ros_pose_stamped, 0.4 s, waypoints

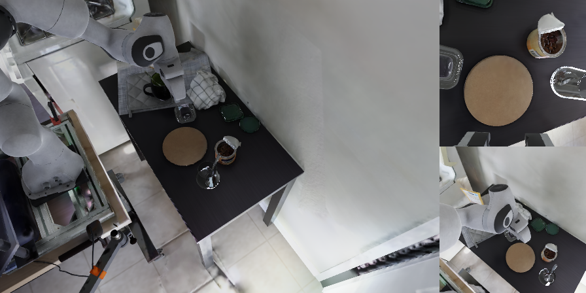R 466 -63 241, -8 -36 -93, -10 -93 36, 24. Camera 236 -742 1097, 26 43 -87, 85 -53 0
pose: {position: {x: 0.4656, y: -0.0630, z: 0.2412}, orientation: {x: 0.981, y: -0.057, z: -0.030, w: 0.184}}
gripper: {position: 0.0237}

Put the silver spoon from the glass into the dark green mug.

pose: {position: {x: 0.4901, y: -0.1606, z: 0.2305}, orientation: {x: 0.932, y: -0.305, z: -0.085, w: 0.179}}
gripper: {position: 0.0256}
